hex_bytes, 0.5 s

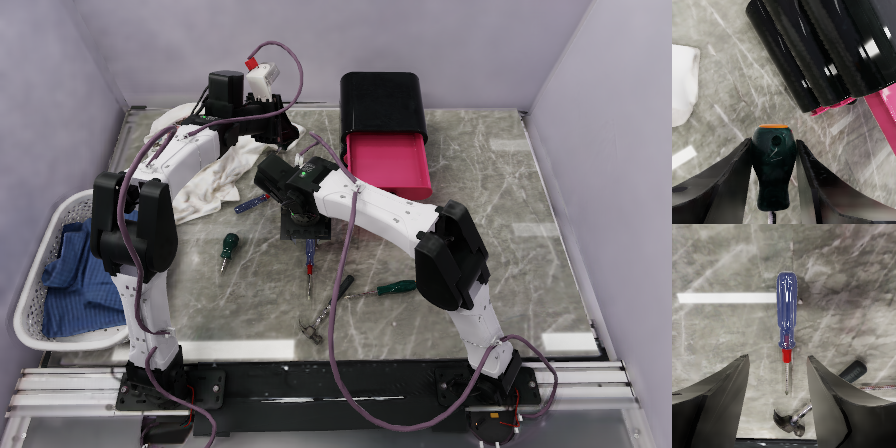R -47 768 417, -2 94 35, 100 2 1, 49. L -92 694 645, 64 47 61, 77 -40 -50, 35. Camera 860, 2 86 50, 100 -2 0

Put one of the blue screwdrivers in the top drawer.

8038088058008008006628058037F9800800800FFF
